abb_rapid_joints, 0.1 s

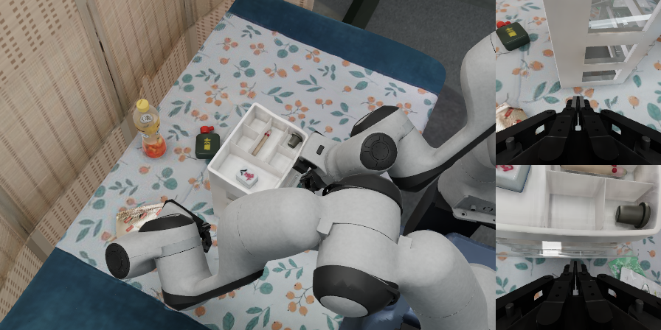R joints 8 -15 30 -154 -32 151 25, 382 -14 181, 40 -17 -90, -11 -98 14, 2. L joints 3 32 3 -107 -45 112 90, 574 163 98, -18 -65 -74, -97 23 3, 1. Camera 264 610 1327, 20 -46 -87, -92 -39 0
T_ROB_R: MoveAbsJ [8.0,-14.5,30.0,-154.4,-32.3,150.7,24.8], vmax, fine, tool0;
T_ROB_R: g_MoveTo 1.5;
T_ROB_L: MoveAbsJ [2.8,31.8,2.8,-106.6,-44.7,112.3,90.4], vmax, fine, tool0;
T_ROB_L: g_MoveTo 1.5;

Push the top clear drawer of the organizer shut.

T_ROB_R: MoveAbsJ [4.9,-10.6,32.0,-151.3,-38.1,150.3,29.7], vmax, fine, tool0;
T_ROB_R: g_MoveTo 0.0;
T_ROB_L: MoveAbsJ [3.5,31.6,2.3,-105.7,-46.2,110.1,92.3], vmax, fine, tool0;
T_ROB_L: g_MoveTo 0.5;
